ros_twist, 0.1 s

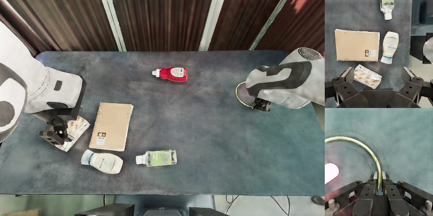R 536 -414 31, -1 1 -100, -100 0 1, 6. L 326 248 296, -2 -1 -100, -100 0 2, 85. Camera 168 -5 749, 43 2 -90, 4 -100 0

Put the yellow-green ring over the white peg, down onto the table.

right_twist: {linear: {x: 0.006, y: -0.004, z: 0.004}, angular: {x: 0.00, y: 0.00, z: 0.00}}
right_gripper: {position: 0.000}
left_twist: {linear: {x: 0.000, y: 0.000, z: 0.000}, angular: {x: 0.00, y: 0.00, z: 0.00}}
left_gripper: {position: 0.085}
